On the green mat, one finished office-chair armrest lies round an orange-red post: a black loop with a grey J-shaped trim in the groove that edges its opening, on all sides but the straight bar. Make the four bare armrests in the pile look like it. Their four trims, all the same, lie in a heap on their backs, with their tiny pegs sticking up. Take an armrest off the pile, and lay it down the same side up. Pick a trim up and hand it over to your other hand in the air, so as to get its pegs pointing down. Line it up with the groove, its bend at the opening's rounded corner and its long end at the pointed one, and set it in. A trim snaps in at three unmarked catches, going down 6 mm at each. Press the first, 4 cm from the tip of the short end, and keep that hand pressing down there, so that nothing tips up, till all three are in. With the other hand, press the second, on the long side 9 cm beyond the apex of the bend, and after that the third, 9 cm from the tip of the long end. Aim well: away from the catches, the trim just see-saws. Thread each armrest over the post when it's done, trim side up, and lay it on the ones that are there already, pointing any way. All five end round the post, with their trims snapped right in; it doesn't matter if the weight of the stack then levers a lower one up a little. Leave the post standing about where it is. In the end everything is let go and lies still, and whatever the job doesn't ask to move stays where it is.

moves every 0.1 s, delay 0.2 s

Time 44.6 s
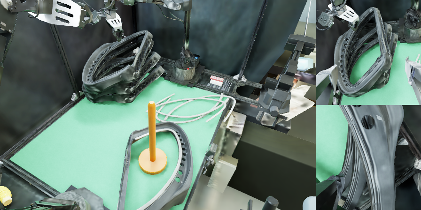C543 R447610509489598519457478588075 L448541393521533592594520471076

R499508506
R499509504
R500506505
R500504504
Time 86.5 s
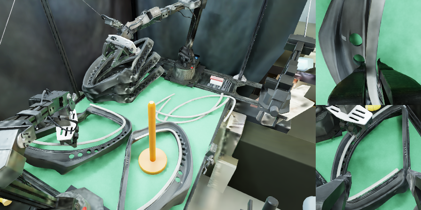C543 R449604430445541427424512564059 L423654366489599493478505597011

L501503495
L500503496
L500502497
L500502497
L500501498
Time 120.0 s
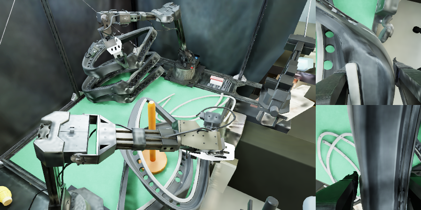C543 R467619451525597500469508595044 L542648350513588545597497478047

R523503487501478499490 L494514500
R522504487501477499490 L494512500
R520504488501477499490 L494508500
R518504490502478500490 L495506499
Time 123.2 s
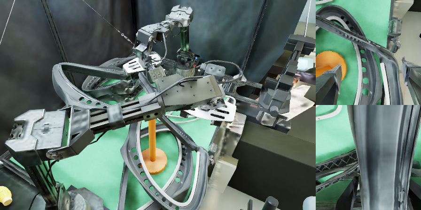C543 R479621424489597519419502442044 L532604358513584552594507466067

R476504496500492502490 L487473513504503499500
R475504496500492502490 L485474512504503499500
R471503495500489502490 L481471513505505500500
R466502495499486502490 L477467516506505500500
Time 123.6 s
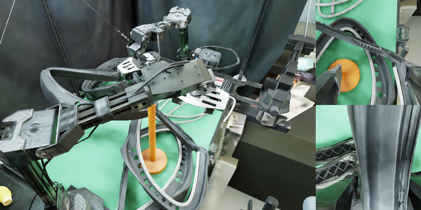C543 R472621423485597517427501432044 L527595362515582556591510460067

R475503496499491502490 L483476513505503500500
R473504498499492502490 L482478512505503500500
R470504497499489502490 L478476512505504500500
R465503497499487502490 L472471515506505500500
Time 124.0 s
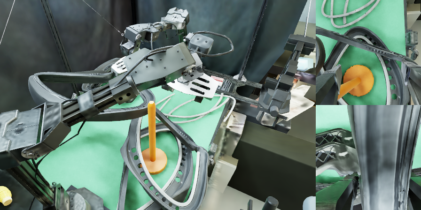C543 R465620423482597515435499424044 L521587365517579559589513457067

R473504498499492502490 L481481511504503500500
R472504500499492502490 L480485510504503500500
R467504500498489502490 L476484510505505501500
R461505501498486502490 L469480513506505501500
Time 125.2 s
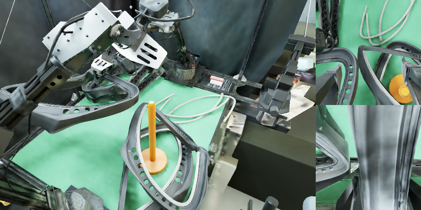C543 R437622425473596502473494404044 L492565374525566571580526446067

R474509500497491502490 L481489510504503501500
R474512501497492502490 L482488508504503500500
R472514499496489502490 L480487509505504502500
R468520499497487501490 L473481512507504502500
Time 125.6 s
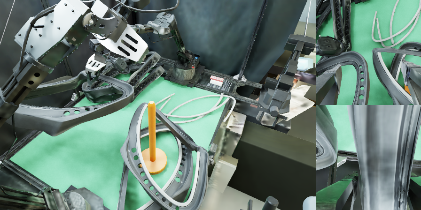C543 R429624425471596496487492401044 L483559377527562574577532445067

R476515500497492501490 L483488510504503501500
R478513500497493501490 L483485509505502500500
R478512499496492501490 L481481509507504501500
R478514498496491501490 L476478511508503501500
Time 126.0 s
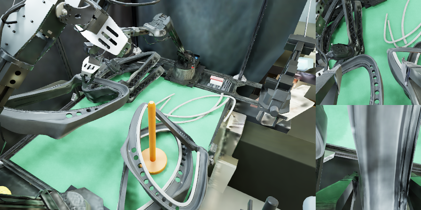C543 R422628426471595492498491400044 L475554378528558576574538444067

R482511499496494501490 L483484510505502500500
R485508499497496501490 L488487509504502500500
R488505498497497501490 L491489508504503500500
R490505498497497500490 L491489508504502500500
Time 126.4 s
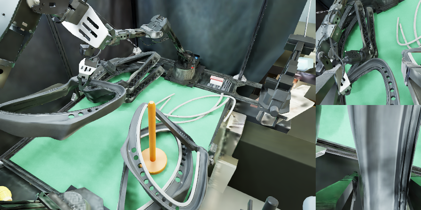C543 R417632426471595488507490401044 L466548380529552580571544445067

R491504497497498500490 L492491508503501499500
R491504498497498500490 L495492507503501499500
R492504498 L498494507
R493503499 L499495508501501499500
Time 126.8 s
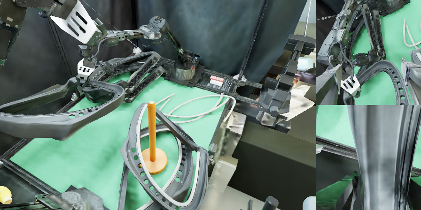C543 R416633426472595487510489401044 L462544381529549582570548447067

R494503499 L499497508501502500500
R495501498 L497497508
R495501498 L498496509501501500500
R495501499 L500498508
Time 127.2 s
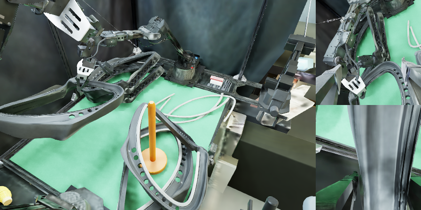C543 R415633426472595486511489401044 L459542381530547583569550447067

R497501499 L503501508
R497500499 L505502507
R498501500 L505502507
L505502507
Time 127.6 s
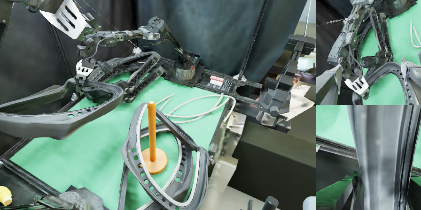C543 R414633426472595484511487401044 L458541381530546584568551448067

L505502507
L504501506
L502501505
L500501503
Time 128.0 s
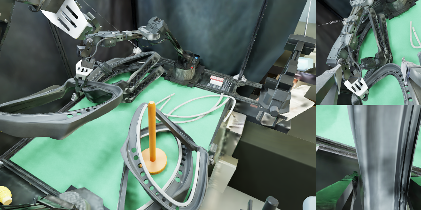C543 R414633426472595484511487401044 L459541382531546583568550447067

hold
hold
hold
hold
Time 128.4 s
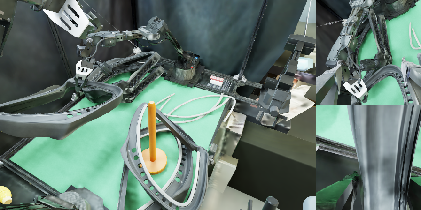C543 R414633426471595484511487401044 L459541383531546583568550447067

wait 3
R501504501502500500490
R501508501503500500490
R502517500506501499490
R503525499507501498490
R506535497510501497490
R508539495511500497490
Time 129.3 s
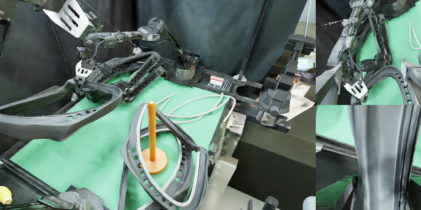C543 R413638427471595489509492401044 L460541383531546583568550447067

R509542495510500497490
R508541496509500497490
R506538497507500498490
R505538498505500498490
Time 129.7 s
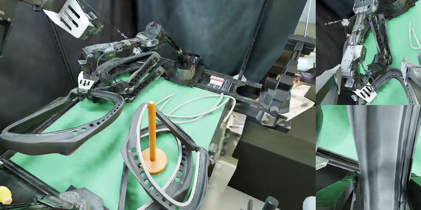C543 R415650427474597500508502400044 L460542383531546583568550447067

R504533498503500499490
R504531497503499499490
R505525496
R506522496
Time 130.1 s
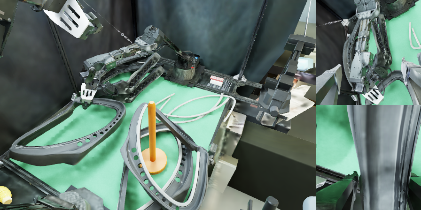C543 R415662427476597504508506401044 L460542383531546583568550447067

R505516496
R505513496
R504510497
R505508497
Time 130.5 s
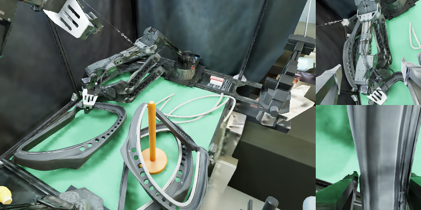C543 R415668427476597504509507401044 L459542383531546583568550447067

R504505497
R505505498
R504503498501500500522
R504503497501500499522
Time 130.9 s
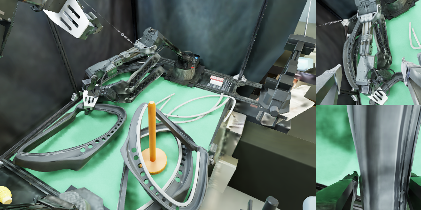C543 R415669427476597504508506401045 L459542383531546583568550447067

R505502497501499499519
R505502499
R504495499
R505490501
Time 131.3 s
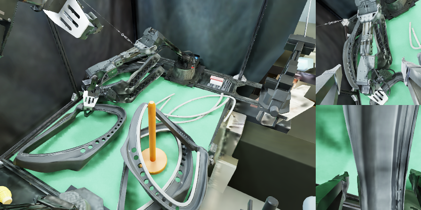C543 R416669426476597504508506401065 L459542383531546583568550447067

R508476500
R508463499
R516456497
R522454496499501501500
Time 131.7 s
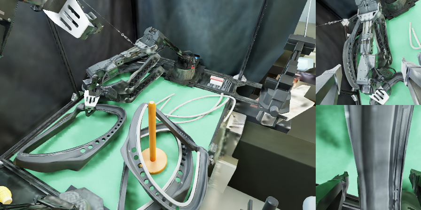C543 R418665426478597505508508401065 L459542383531546583568550447067

R531462496499502499500
R537473496
R533482498499501498500
R534488499499502497500
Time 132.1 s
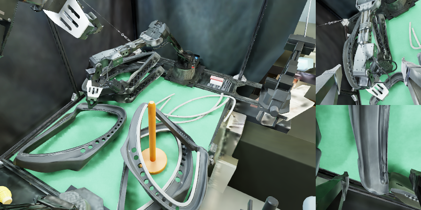C543 R427652424478597505507506400065 L459542383531546583568550447067

R538490500499503497500
R541491501499503497500
R544491501499502497500
R544492503499502497500
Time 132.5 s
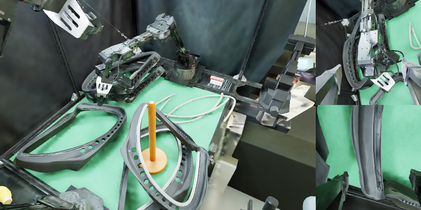C543 R442648424481598504503505400065 L459542383531546583568550447067

R543493506499502497500
R542494509499502497500
R542496511500502496500
R541496512500502496500
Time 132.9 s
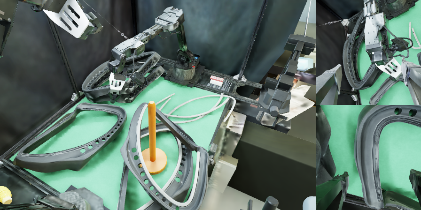C543 R455645425484599503501503400065 L459542383531546583568550447067

R541498515500502496460
R541500517500502496460
R540501518500502497471
R540504517500503497490
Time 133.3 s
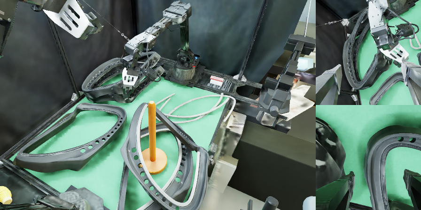C543 R469642430487599502498502400033 L459542383531546583568550447067

R541506515500503496500
R542507514500502496500
R542510510500502496500
R542511507501502496500
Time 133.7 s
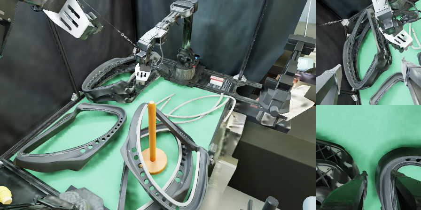C543 R484642435490600501494500400023 L459542383531546583568550447067

R542513504501501495500
R542515499501501495500
R541517496501502496500
R541518493502502496500
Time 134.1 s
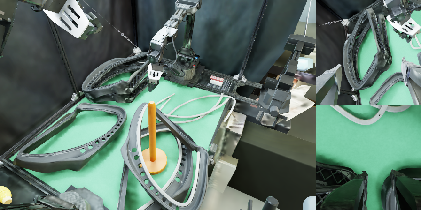C543 R496643436494600500491499400023 L459542383531546583568550447067

R540519489502502496500
R538521487502502496500
R536523485502502496500
R532526486503501496500
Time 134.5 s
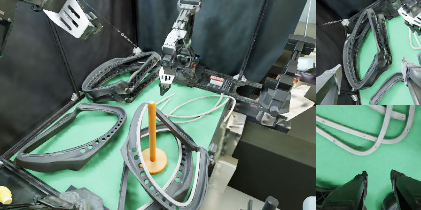C543 R510647431496600499488498401023 L459542383531546583568550447067

R525526488504501496500
R520524491503501497500
R515520492503501497500
R512518494502501498500
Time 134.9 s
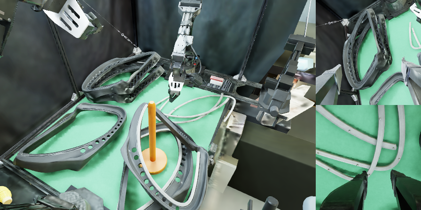C543 R519652426499600499486499401023 L459542383531546583568550447067

R509518496503501498500
R507517497
R506516499
R506515498
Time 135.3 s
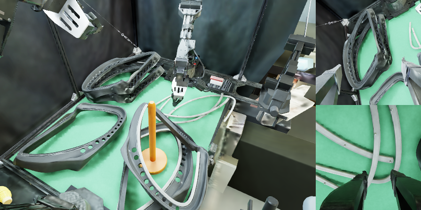C543 R522656424501600500485500401023 L459542383531546583568550447067

R505516500
R503517501
R503515503
R502513504503500499500
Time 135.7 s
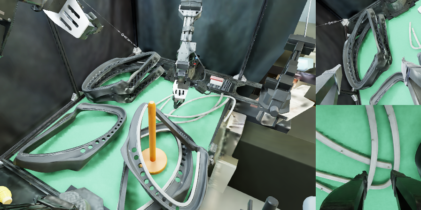C543 R523658423501600499486499401023 L459542383531546583568550447067

R502511504503500499500
R502511505503500499500
R503510504503500499500
R502509504503500499500
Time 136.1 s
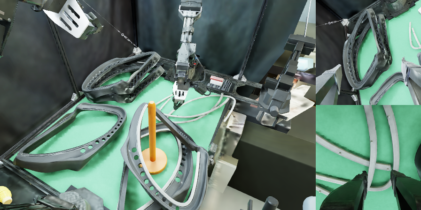C543 R523659423501600499485499401023 L459542383531546583568550447067

R502507504
R501505502
R501503502
hold
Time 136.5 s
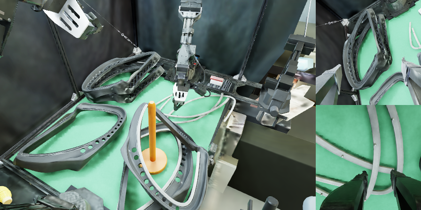C543 R523661424501600501485501401023 L459542383531546583568550447067

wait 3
R499503499
R500506498
R499513498
R500519498
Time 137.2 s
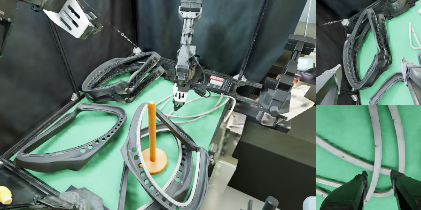C543 R523662424501600501485502401023 L459542383531546583568550447067

R500522497
R500522497
R499519498
R500515499
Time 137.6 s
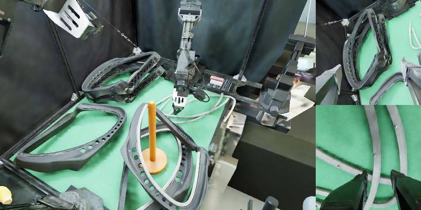C543 R523670423501600501486502401023 L459542383531546583568550447067

R500512500
R500510500
R500508500
R500506500
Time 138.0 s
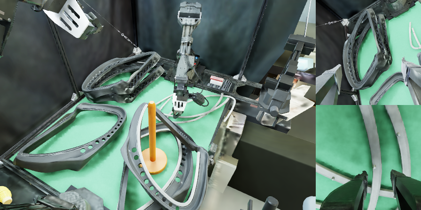C543 R523675423501600501486502401023 L459542383531546583568550447067

R499503500
R500502501
hold
hold
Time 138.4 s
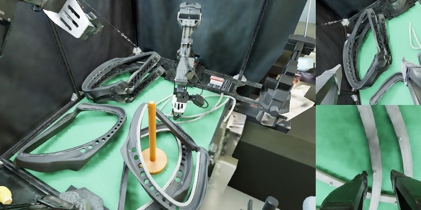C543 R523676423501600501486502401023 L459542383531546583568550447067

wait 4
R500500499500501500476
R500500499500501500476
R500501500500501500489
R500499499500500500490
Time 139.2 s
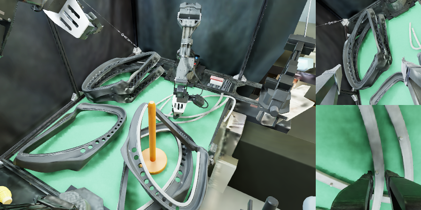C543 R523676423502600501485502401011 L459542383531546583568550447067

R499499500500500500490
R500498500
R500494500
R500489499
R500481498
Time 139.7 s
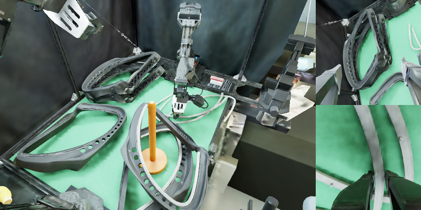C543 R523676423502600502485503401011 L459542383531546583568550447067

R499475496
R499467495
R499462495
R499456495
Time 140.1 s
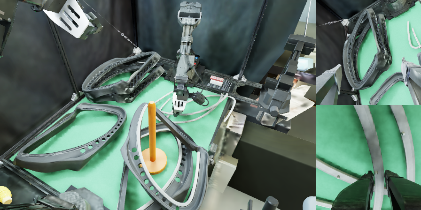C543 R524671424502600503485504401011 L459542383531546583568550447067

R499452495
R499453495
R500456496
R499466496
